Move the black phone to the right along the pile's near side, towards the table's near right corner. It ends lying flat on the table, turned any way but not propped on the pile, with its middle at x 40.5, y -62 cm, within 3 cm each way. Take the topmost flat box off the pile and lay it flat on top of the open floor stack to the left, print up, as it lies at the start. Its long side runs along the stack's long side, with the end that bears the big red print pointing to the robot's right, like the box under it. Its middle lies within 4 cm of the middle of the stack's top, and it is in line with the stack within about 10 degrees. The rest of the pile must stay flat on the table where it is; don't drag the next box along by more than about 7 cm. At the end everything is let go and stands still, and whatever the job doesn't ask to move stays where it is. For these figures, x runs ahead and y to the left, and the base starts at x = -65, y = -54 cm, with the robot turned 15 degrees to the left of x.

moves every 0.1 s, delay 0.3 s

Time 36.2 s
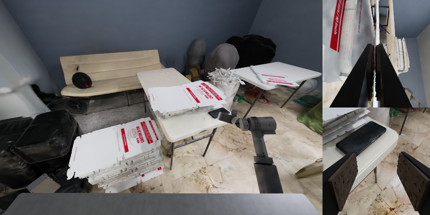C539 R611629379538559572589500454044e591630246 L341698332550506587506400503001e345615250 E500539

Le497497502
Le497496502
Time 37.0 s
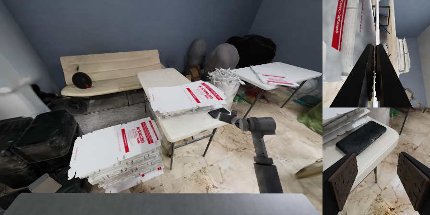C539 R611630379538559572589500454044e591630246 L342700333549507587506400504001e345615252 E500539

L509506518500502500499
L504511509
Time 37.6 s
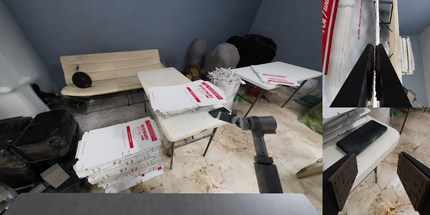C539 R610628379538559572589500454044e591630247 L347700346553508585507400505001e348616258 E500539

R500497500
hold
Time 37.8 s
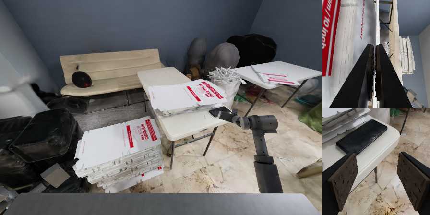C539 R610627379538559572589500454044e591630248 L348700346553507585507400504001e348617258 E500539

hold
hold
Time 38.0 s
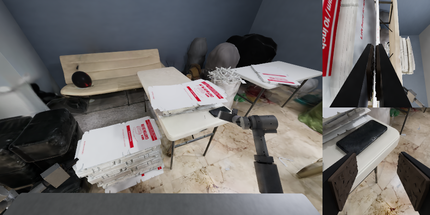C539 R610627379538559572589500454044e591630248 L348700346553508585507400504001e348617258 E500539

hold
L500501500500500500531
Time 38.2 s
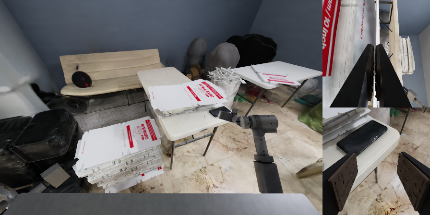C539 R610626379538559572589500454044e591630248 L348700346553508585507400504001e348617258 E500539

L500501500500500500531
L500500500501500500517
hold
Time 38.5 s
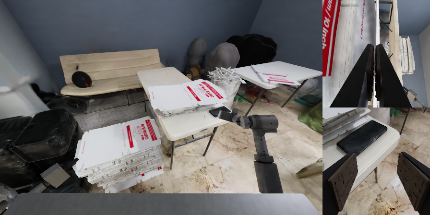C539 R610626379538559572589500454044e591630248 L348700346553508585507400505008e348617258 E500539

hold
hold
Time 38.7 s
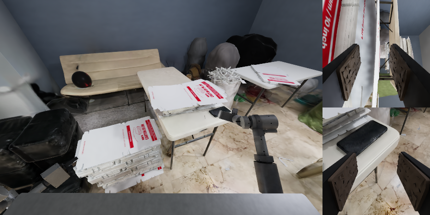C539 R610626379538559572589500454044e591630248 L348700346553508585507400505032e348617258 E500539

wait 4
L495501492
L490501483
L485497477500500500506
L483492473500500500506
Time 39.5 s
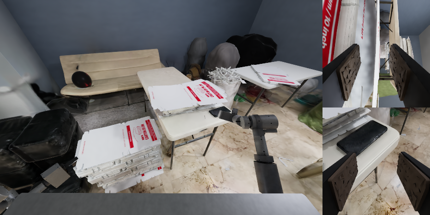C539 R610626379538559572589500454044e591630248 L348700346553507585507400505032e348617258 E500539

L483481473500500500523
L484472475499500500522
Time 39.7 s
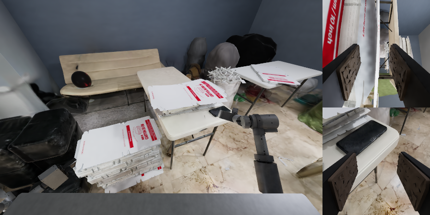C539 R610625379538559572589500454044e591630248 L346699342553507584506400504034e347616256 E500539

R501499499 L487473479499500500517
L491479484499500501511e490474495
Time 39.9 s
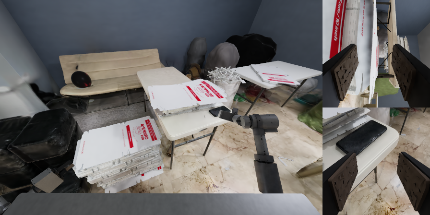C539 R610626379538559572589500454044e591630248 L342697336553506585506400504045e345615253 E500539

R500503499 L495489492e492484500
R500504500 L498496499
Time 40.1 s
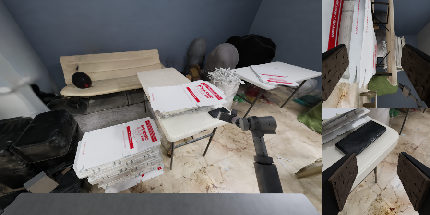C539 R611629379538558572589500454044e591630246 L338695332553507585506400504063e344614251 E500539

R500507500
R500506500
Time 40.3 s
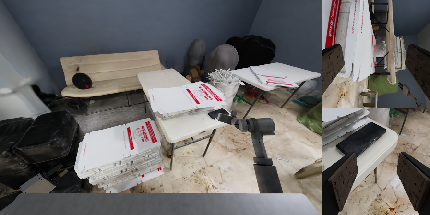C539 R611631379538559572589500454044e591630245 L337695329553507585507400504070e342613250 E500539

R500505500
R500503500
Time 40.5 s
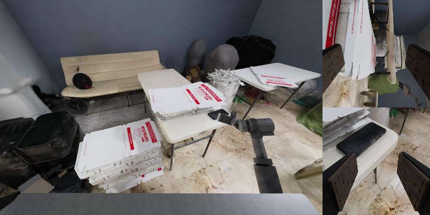C539 R611632379538559572589500454044e591630245 L336695328553508584507400505070e342613250 E500539

hold
hold
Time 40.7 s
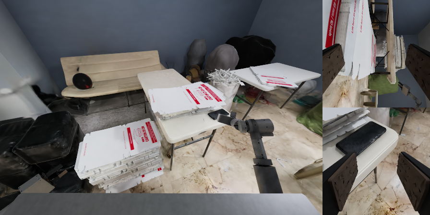C539 R611633379538559572589500454044e591630244 L337695328553508584507400505070e342613250 E500539

hold
hold
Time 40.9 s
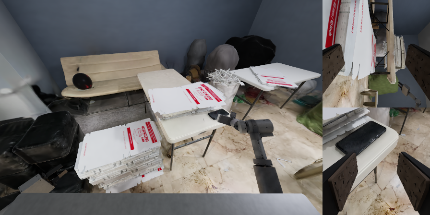C539 R611633379538559572589500454044e591630244 L337695328553508584507400505070e342613250 E500539

hold
hold
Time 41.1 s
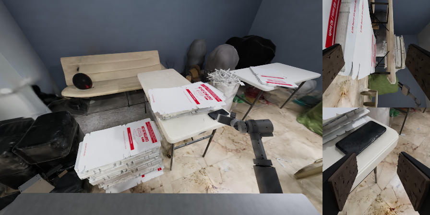C539 R611633379538559572589500454044e591630244 L337695328553508584507400505070e342613250 E500539

hold
hold
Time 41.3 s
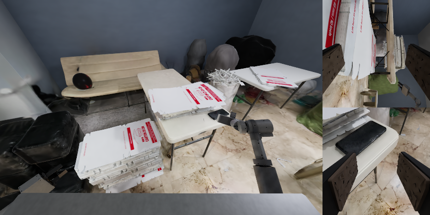C539 R611633379538559572589500454044e591630244 L337695328553508584507400505070e342613250 E500539

hold
hold
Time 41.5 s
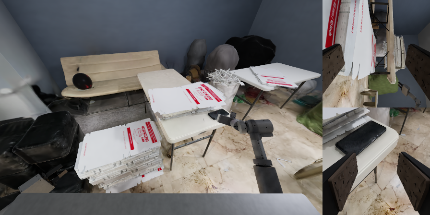C539 R611634379538559572589500454044e591630244 L337695328553508584507400505070e342613250 E500539

hold
hold
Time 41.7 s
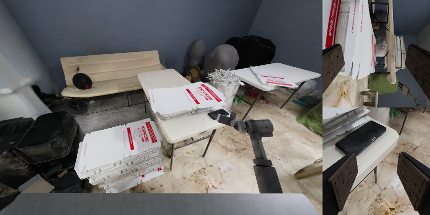C539 R611634379538559572589500454044e591630244 L337695328553508584507400505070e342613250 E500539

hold
hold
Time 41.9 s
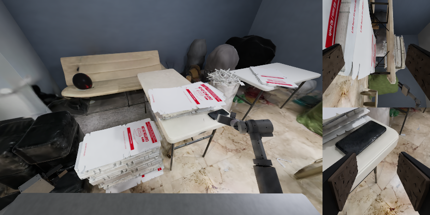C539 R611634379538559572589500454044e591630244 L337695328553508584507400505070e342613250 E500539

done
